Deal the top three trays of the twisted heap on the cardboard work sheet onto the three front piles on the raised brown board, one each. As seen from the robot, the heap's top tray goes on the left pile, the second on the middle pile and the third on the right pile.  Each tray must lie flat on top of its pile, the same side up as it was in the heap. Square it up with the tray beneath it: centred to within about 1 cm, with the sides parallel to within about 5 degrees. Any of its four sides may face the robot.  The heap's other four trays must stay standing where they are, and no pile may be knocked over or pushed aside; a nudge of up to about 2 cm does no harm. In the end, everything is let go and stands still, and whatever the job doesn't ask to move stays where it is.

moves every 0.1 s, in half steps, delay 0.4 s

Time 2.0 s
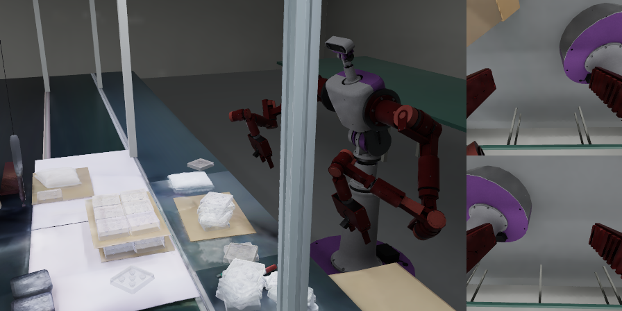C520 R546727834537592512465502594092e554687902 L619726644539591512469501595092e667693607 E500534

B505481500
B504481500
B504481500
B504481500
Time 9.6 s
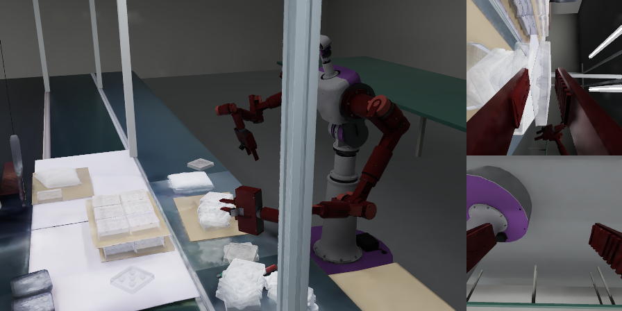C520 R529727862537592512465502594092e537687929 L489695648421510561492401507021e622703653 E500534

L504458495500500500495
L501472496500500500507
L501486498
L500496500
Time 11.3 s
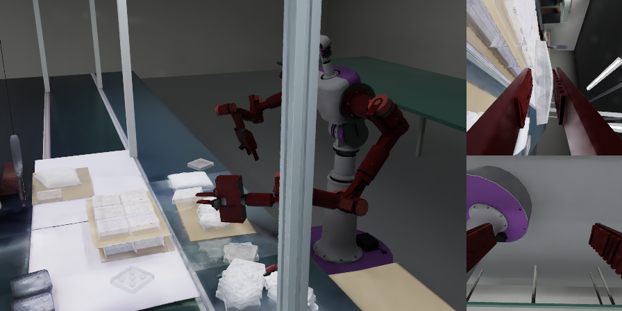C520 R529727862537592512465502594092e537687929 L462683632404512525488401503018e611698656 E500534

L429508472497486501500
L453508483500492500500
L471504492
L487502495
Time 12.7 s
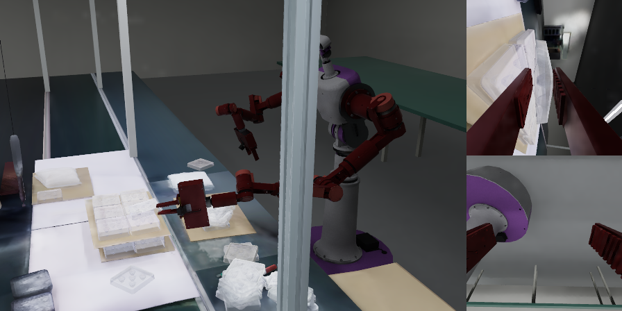C520 R529727862537592512465502594092e537687929 L434686619401514497486401501018e591687661 E500534

L498512499502500490514
L497506501501500485500
L496502501499500474500
L494504498499500461500
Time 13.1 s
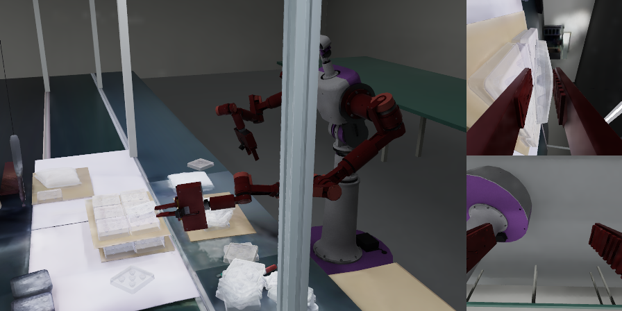C520 R529727862537592512465502594092e537687929 L433689619401514497486401501018e590686661 E500534

L499498497498500465500
L505496498498500471500
L515498499500500483500
L522496499
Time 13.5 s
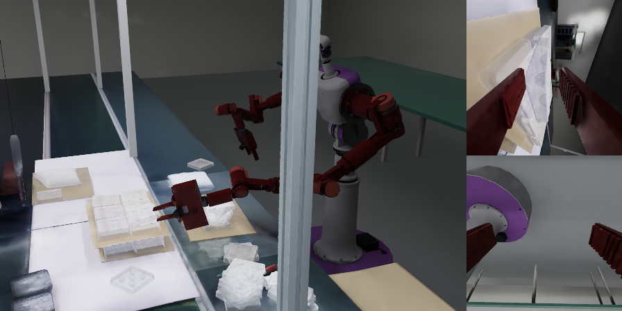C520 R529727862537592512465502594092e537687929 L432691620406534498466406498032e587681659 E500534

L528492499
L534490500
L528488499
L522492499
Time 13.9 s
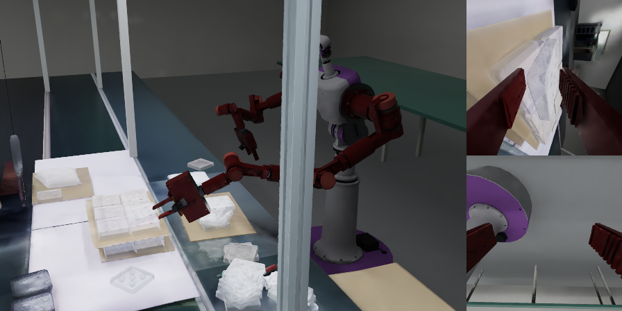C520 R529727862537592512465502594092e537687929 L434689620411546498454411498032e584675657 E500534

L511496500
hold
hold
hold
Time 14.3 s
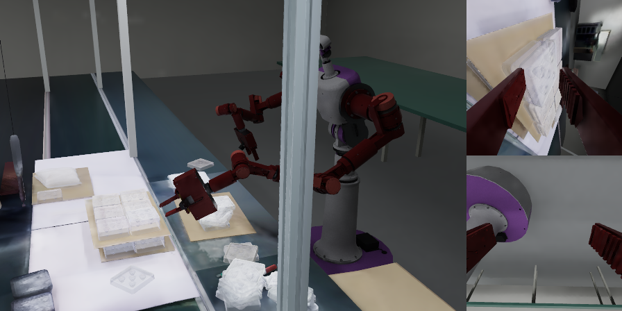C520 R529727862537592512465502594092e537687929 L440687620411546498454411499032e588679655 E500534

L514502507499500502500
L531502515499500504500
L559504530499500508500
L583506541500500513500
L598510548500500513500
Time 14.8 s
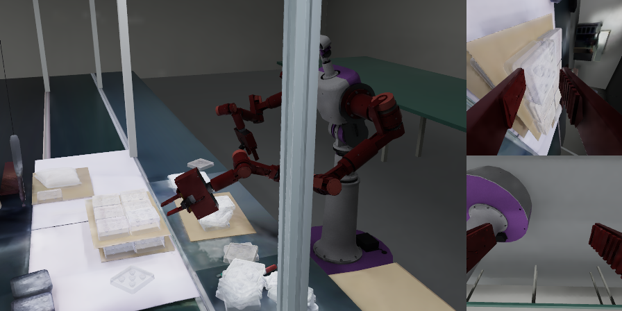C520 R529727862537592512465502594092e537687929 L441686621411545498455411499032e591683655 E500534

L603510550500500513500
L603508550499500515500
L603508550499500515500
L603508550499500515500
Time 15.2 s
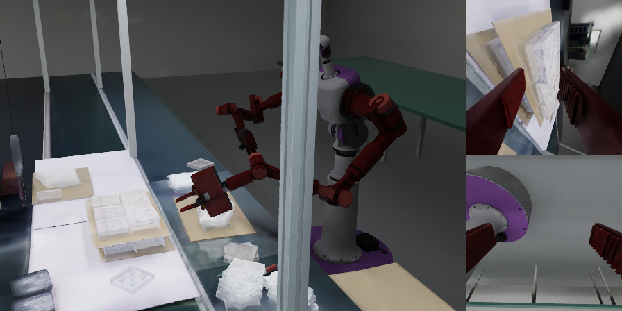C520 R529727862537592512465502594092e538687930 L460686631407536498464407500032e609698660 E500534

L603508550501500515500
L603506552502500513500
L603506552500500513500
L596514547500500513500
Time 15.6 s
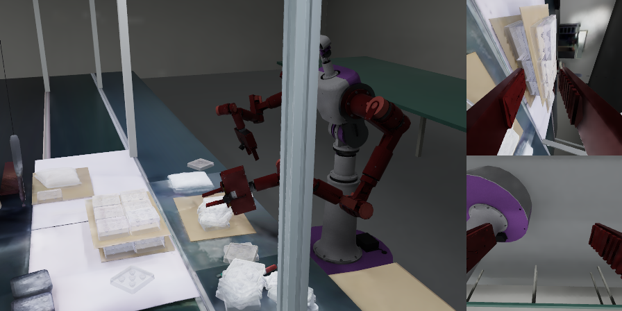C520 R529727862537592512465502594092e538687930 L479686640404526497474404501032e629710667 E500534

L593522544500500513500
L564544534499500508500
L539560522501498504500
L509554512
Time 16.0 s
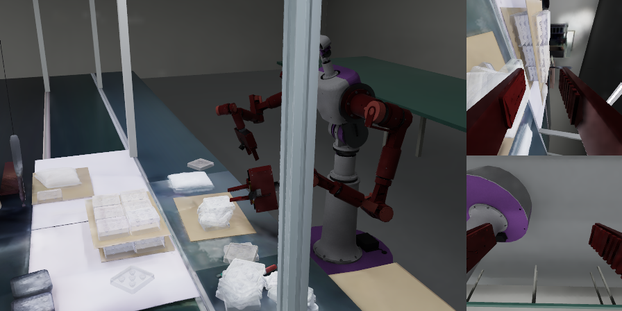C520 R529727862537592512465502594092e538687930 L501687651401515498485401500032e652717678 E500534

L486544503
L483526500
L487512500
L494504500e499498491
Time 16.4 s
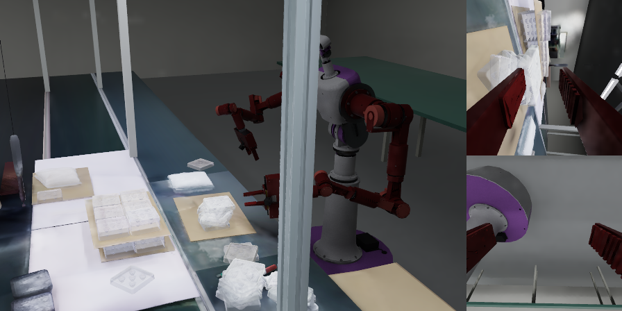C520 R529727862537592512465502594092e537687929 L510698655401511496489401501032e667718686 E500534

hold
hold
hold
hold
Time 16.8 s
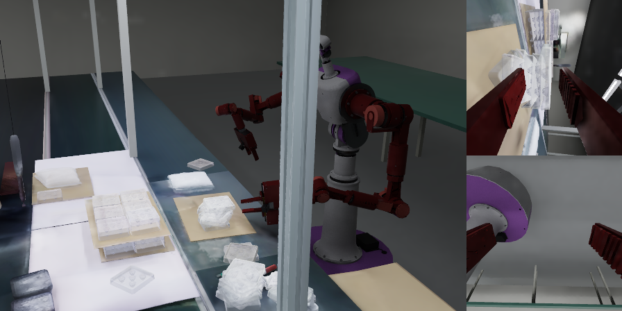C520 R529727862537592512465502594092e537687929 L508701656401511496489401500032e667718686 E500534

L491500501
L485502501
L475502499501502503500
L467502497e472500483
L471500498
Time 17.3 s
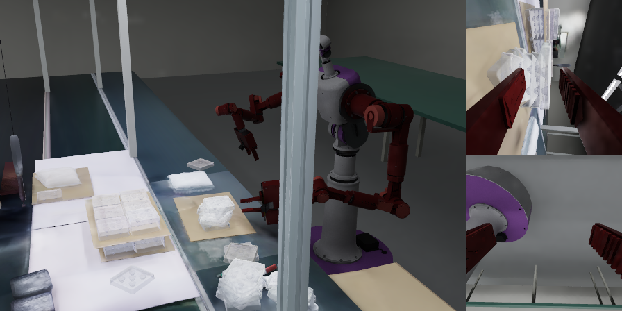C520 R529727862537592512465502594092e537687929 L507701655401511496489401500032e666718685 E500534

L475498499
L481496500500500500495
L485496499500500500495
L492496499500500500493
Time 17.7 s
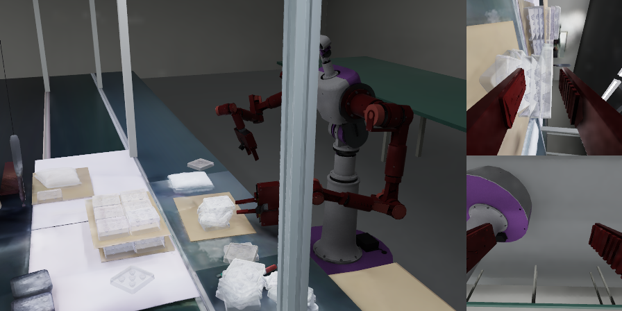C520 R529727862537592512465502594092e537687929 L501702655401510497490400500032e662718684 E500534

L497494501500500500493
L500492500500500500493
L502490501500500500493
L504480501500500500493
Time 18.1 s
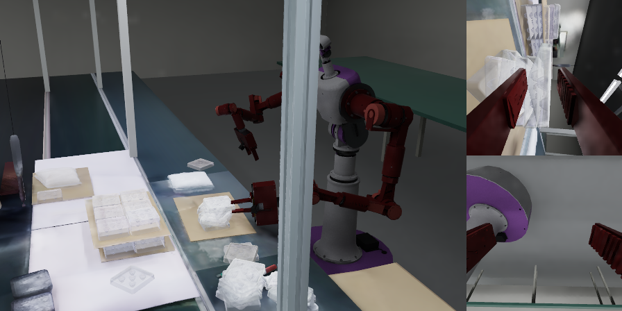C520 R529727862537592512465502594092e537687929 L498701655401510497490400500025e658718684 E500534

L504470499500500500493
L507456498500500500494
L508444501500500500495
L504454499499500502495
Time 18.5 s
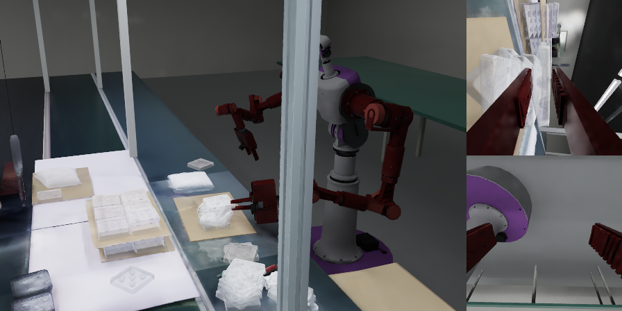C520 R529727862537592512465502594092e537687929 L498699656401510497490401500015e657718684 E500534

L503470499499500502507
L502486501
L500494500
hold
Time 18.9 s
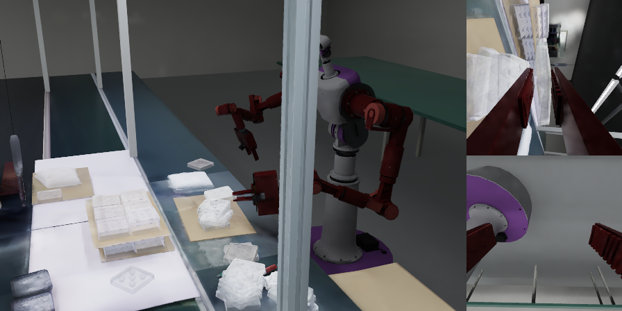C520 R529727862537592512465502594092e537687929 L500689656400510497490400500015e655718684 E500534

hold
hold
hold
L484496498
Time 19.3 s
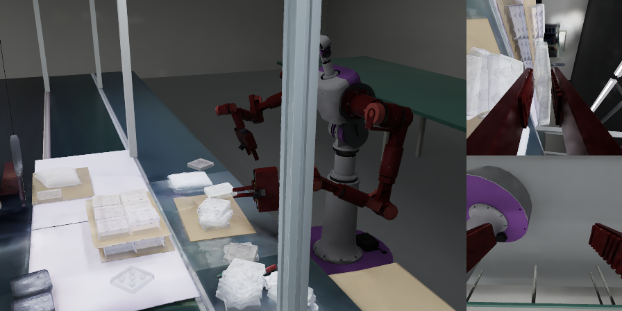C520 R529727862537592512465502594092e537687929 L500687656400510497490400500015e652718684 E500534

L467490497
L434478493501500498500
L406472489
L392470488500498500500
L387476489
L385486488501498498500
L385490488
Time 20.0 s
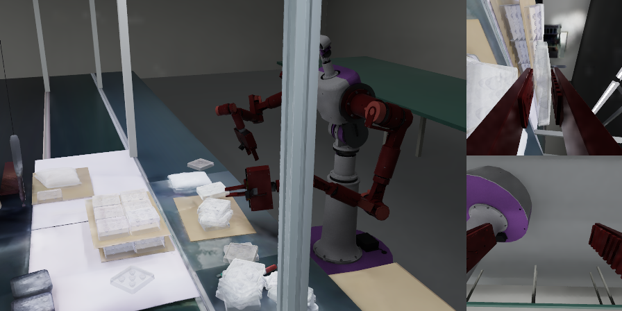C520 R529727861537592512465502594092e537687929 L487684653401511497489401500015e640717682 E500534

L385494490
L385496488500498500500
L388502487
L387504489499500497500
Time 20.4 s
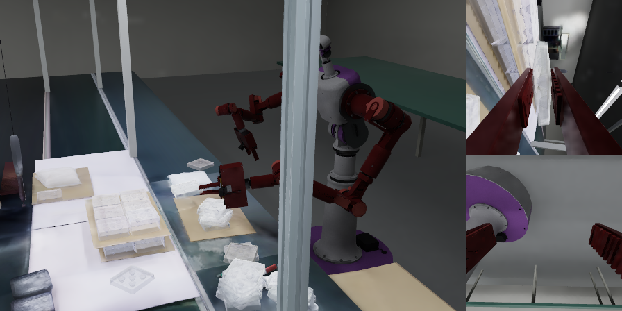C520 R529727861537592512465502594092e537687929 L459682650401513495487401499015e615709680 E500534

L404508484
L419508483
L447510487
L470504489
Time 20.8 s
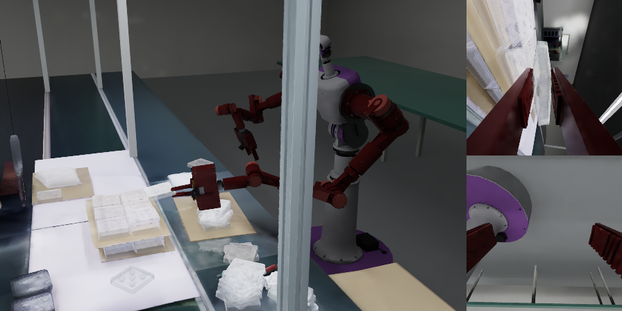C520 R529727861537592512465502594092e537687929 L438685647401514494486401499015e599700678 E500534

L487500495
hold
hold
hold
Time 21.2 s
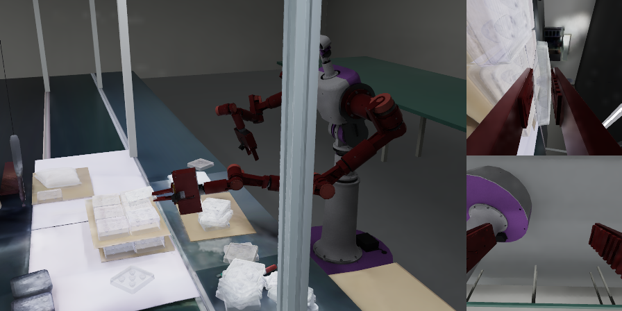C520 R529727862537592512465502594092e537687929 L425686645401514495486401499015e588691675 E500534

hold
L498504499
L496508499
L496514501
L496518501499502502500
L498520499
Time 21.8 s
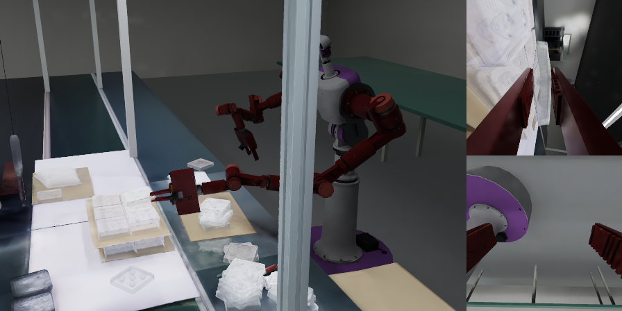C520 R529727862537592512465502594092e537687929 L425687645401514495486401499015e587690675 E500534

L499520497501500496500
L498512499500500489514
L497504501501500485507
L496498501501500475507
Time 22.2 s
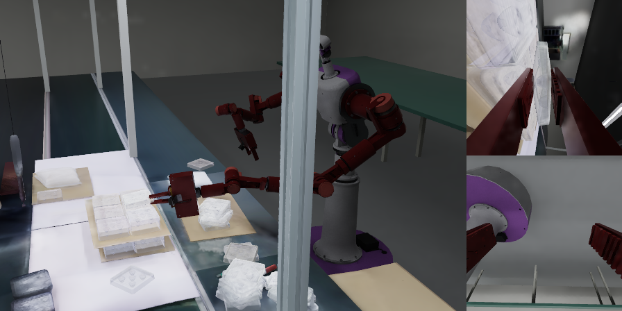C520 R529727862537592512465502594092e537687929 L424690645401513495487401500015e587689674 E500534

L494494500501500462508
L500490500500500466507
L504490499499500472500
L513494500502500484500
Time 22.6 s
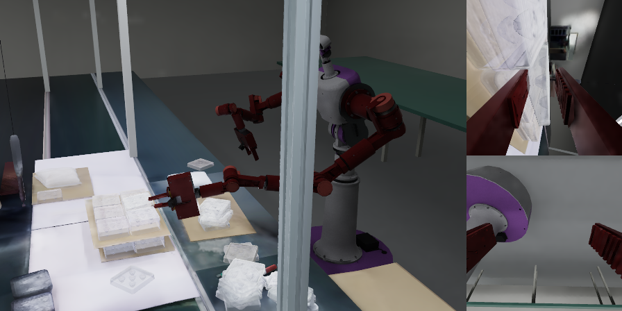C520 R529727862537592512465502594092e537687929 L424693645404527496473404499029e584685673 E500534

L519494501
L526488503
L533488502e527524484
L528488499e521518482
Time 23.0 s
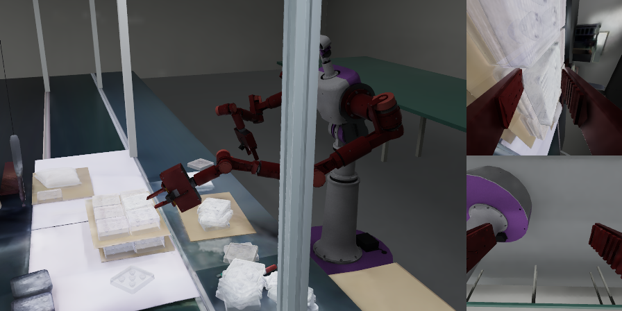C520 R529727862537592512465502594092e537687929 L425690645411546496454411498035e579679672 E500534

L522492497
L511496500
hold
hold
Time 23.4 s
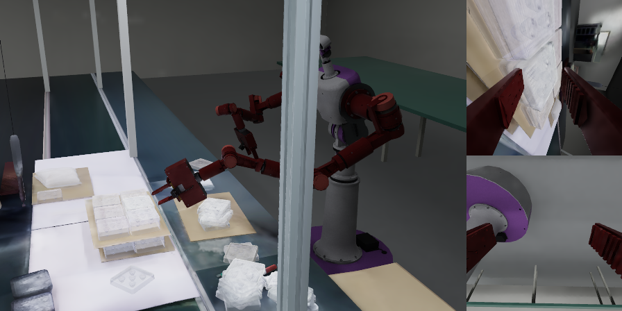C520 R529727862537592512465502594092e537687929 L430688645411546496454411498035e581681670 E500534

hold
L517504500499504502500
L536506500501508504500
L568514499504516508496
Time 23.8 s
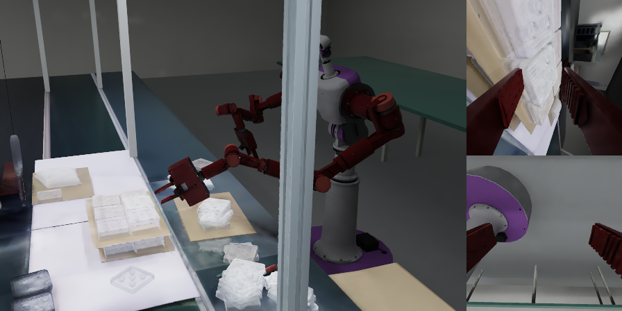C520 R529727862537592512465502594092e537687929 L431687645411546496454411498035e585684669 E500534

L596518499504524512500
L612520496505526515500
L617520495505526515500
L618518496506526513500
L618518498504526512500
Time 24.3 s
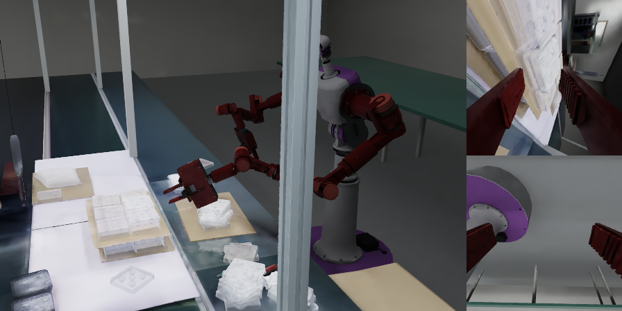C520 R529727862537592512465502594092e538687930 L448689647408538511462408504033e598694664 E500534

L618516496503526514500
L617516495505528515500
L610524497506526513500
L605530497506524513500
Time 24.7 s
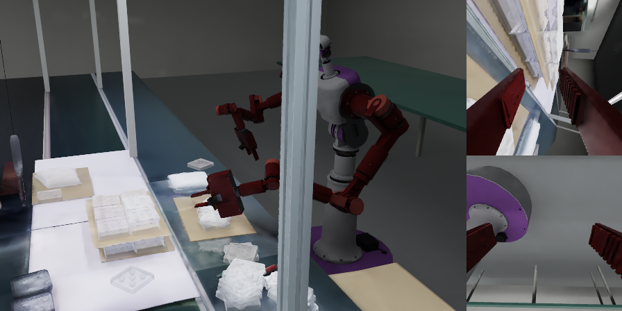C520 R529727862537592512465502594092e538687930 L470692647409529528472404508033e617703659 E500534

L568540501503516510500
L532550505502508505500
L502540513
L479526516
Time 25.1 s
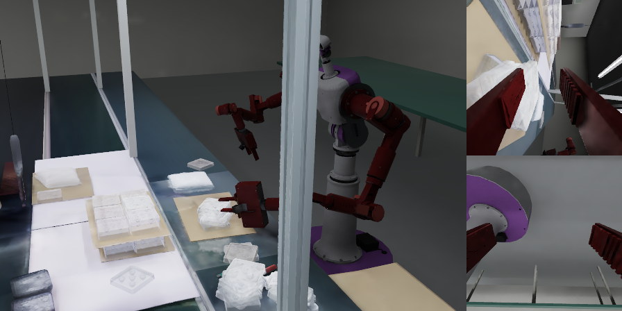C520 R529727862537592512465502594092e538687930 L494696647414518548485402510033e632708657 E500534

L480514514
L486502510
L492500505
hold
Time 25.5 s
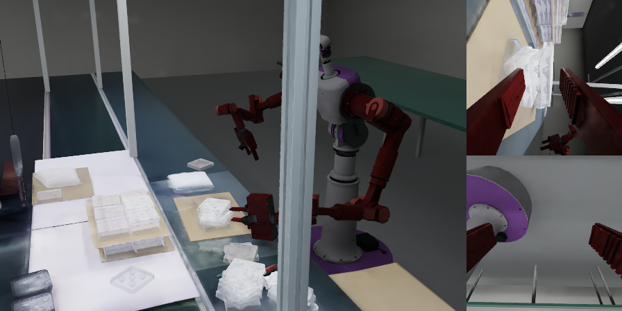C520 R529727862537592512465502594092e537687929 L496705648415516551487401509033e636710659 E500534

hold
hold
L495498502
L489498507
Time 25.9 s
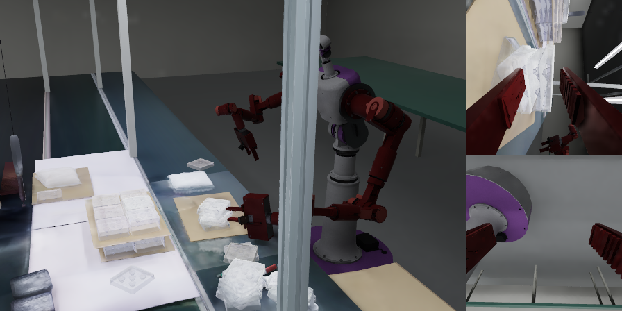C520 R529727862537592512465502594092e537687929 L495705649415516551487401508033e634710660 E500534

L479498511500502500500
L473498516
L475498516
L480500514
L486498510500502500495
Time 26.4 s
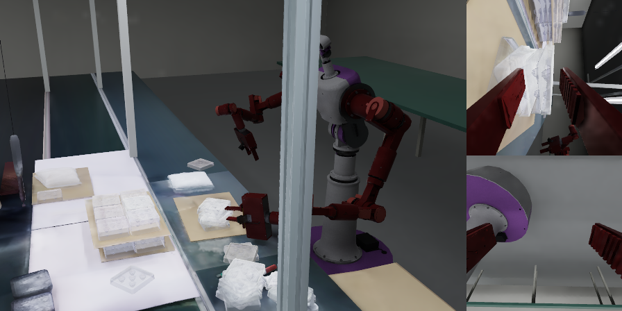C520 R529727862537592512465502594092e537687929 L493705650416516551487401508033e632709660 E500534

L490496505500502500495
L495494502500500500493
L499494502500500500493
L502492501500500500493
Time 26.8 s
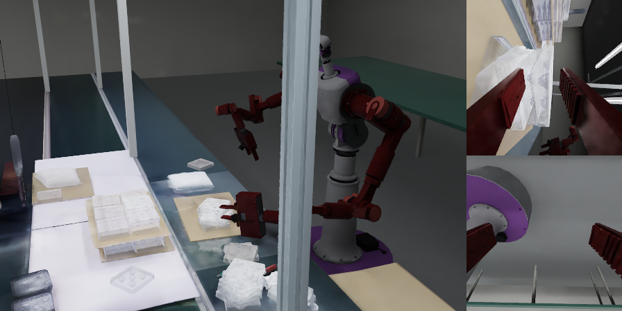C520 R529727862537592512465502594092e537687929 L488705653416516552487401509030e629709661 E500534

L501490498500500500493
L503480499500500500493
L505468498500500500493
L506456496500500500493
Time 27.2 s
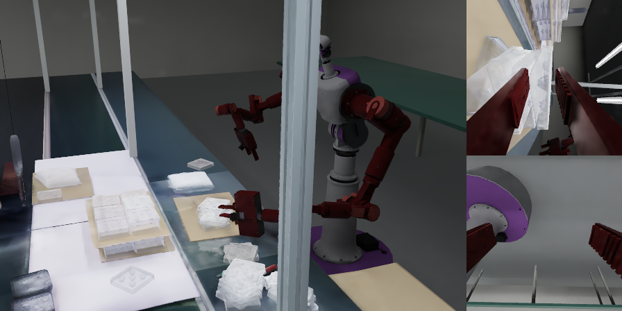C520 R529727862537592512465502594092e537687929 L487704653416516552487401509021e628708660 E500534

L506448496500500500495
L505460498500500500495
L503472499500500500507
L501486498
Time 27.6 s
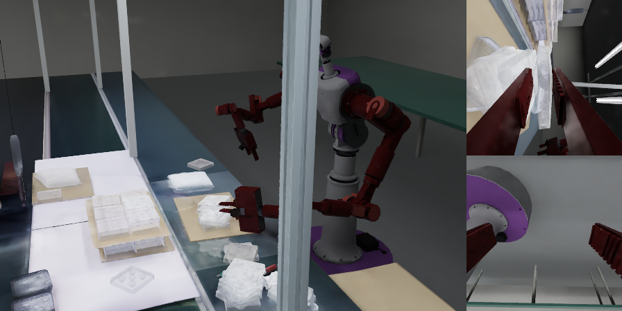C520 R529727862537592512465502594092e537687929 L488698653416516552487401509017e628708659 E500534

hold
hold
hold
L485496505500494500500
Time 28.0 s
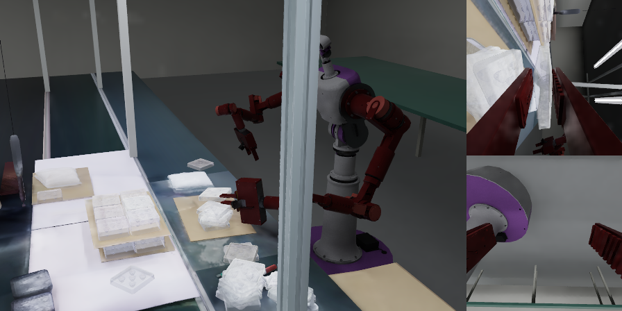C520 R529727862537592512465502594092e537687929 L489691652416516552487401509017e628707657 E500534

L468492512500490500500
L438486524502482501500
L413482530502474501500
L400484536499472502500
L395490538497470501500
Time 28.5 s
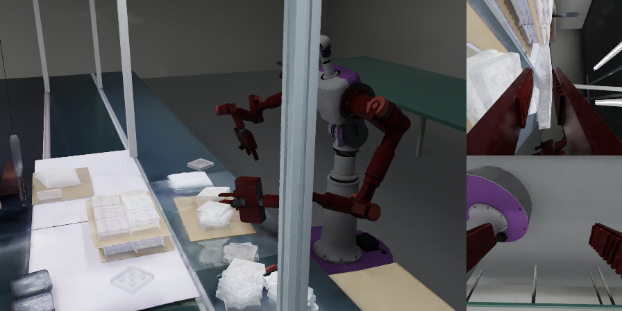C520 R529727862537592512465502594092e537687929 L486690653414516548486401508017e625707660 E500534

L392492539499468502500
L392490539499468502500
L393490542499470502500
L392490544499470502500
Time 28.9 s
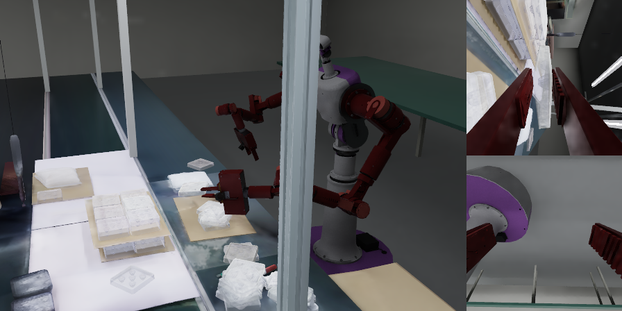C520 R529727861537592512465502594092e537687929 L465687660405516528485401504017e616707670 E500534

L393490542499470502500
L396490539499472502500e416442597
L410498525499482502500e430442553
L421502512497490501500
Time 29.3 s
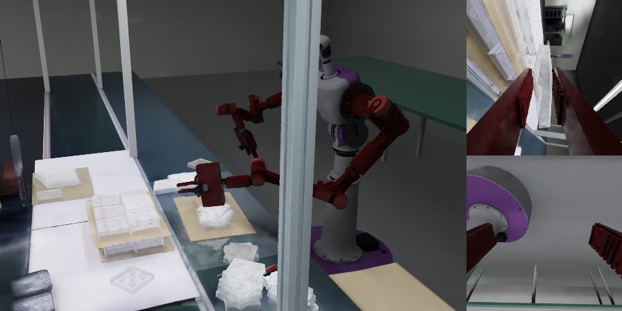C520 R529727861537592512465502594092e537687929 L442686667401515504485401500017e600703689 E500534

L447504500498494499500
L471504498
L487500495e493494478
Le502502482
